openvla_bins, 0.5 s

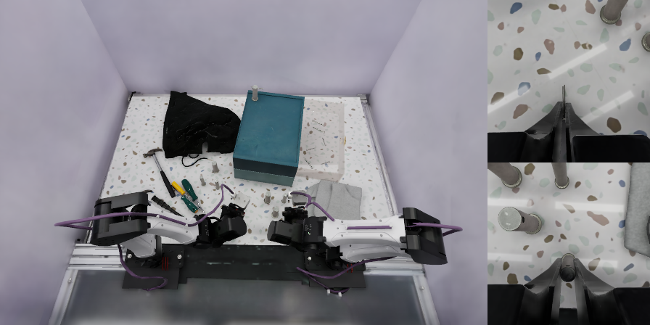R 164 210 959, -3 -26 97, 100 -5 2, 13. L -20 200 994, 41 -31 86, 87 41 -27, 2. Camera 979, -1 -50 -87

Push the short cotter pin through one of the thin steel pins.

143 98 140 129 142 152 0 114 95 101 106 161 143 0
